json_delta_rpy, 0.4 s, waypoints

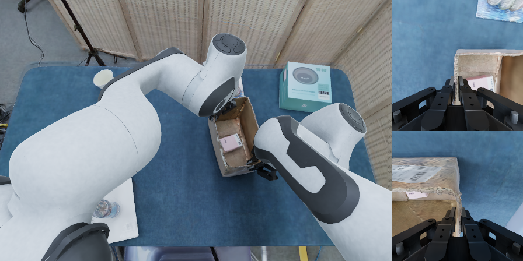R 419 -221 158, -7 36 -93, -98 -17 1, 8. L 584 -109 151, -5 1 -100, 16 -99 -2, 5. Camera 267 -33 863, 35 -2 -94, -1 -100 2

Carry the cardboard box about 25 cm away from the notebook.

{"right": {"position": {"x": 12.1, "y": -10.0, "z": -8.0}, "rotation": {"roll": -1.1, "pitch": -1.0, "yaw": 0.5}, "grip": 0.00}, "left": {"position": {"x": 9.6, "y": -6.2, "z": -2.1}, "rotation": {"roll": -0.5, "pitch": -2.6, "yaw": 1.0}, "grip": 0.00}}
